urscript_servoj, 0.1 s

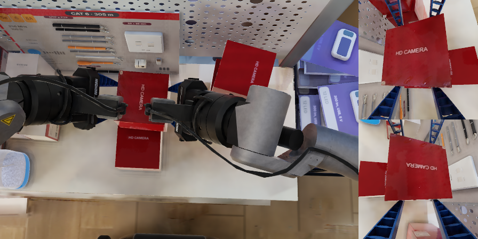R joints -62 -54 54 -121 119 -61 77, 388 18 210, 31 54 -78, 94 -5 34, 51. L joints -42 73 -34 -115 -86 -56 -32, 395 138 211, 25 -58 -77, -94 4 -34, 51. Camera 198 -8 994, 19 1 -98, 4 -100 0
servoj([-1.0850, -0.9339, 0.9338, -2.1082, 2.0703, -1.0633, 1.3373]) # right
rq_move(126) # right
servoj([-0.7306, 1.2757, -0.5991, -1.9993, -1.5024, -0.9716, -0.5649]) # left
rq_move(127) # left

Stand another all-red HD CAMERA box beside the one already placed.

servoj([-1.0270, -0.9907, 0.9070, -2.1527, 2.0378, -0.9797, 1.2840]) # right
rq_move(129) # right
servoj([-0.7640, 1.2760, -0.6239, -2.0885, -1.5938, -0.9797, -0.7053]) # left
rq_move(129) # left
